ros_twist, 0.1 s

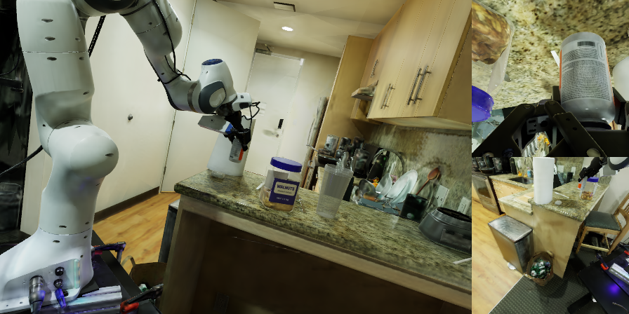R 583 50 177, 65 3 -76, -5 100 -1, 51. Camera -206 -667 339, 72 66 -19, 69 -69 23

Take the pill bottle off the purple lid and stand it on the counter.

twist: {linear: {x: -0.007, y: 0.017, z: -0.143}, angular: {x: 0.01, y: -0.01, z: 0.10}}
gripper: {position: 0.010}
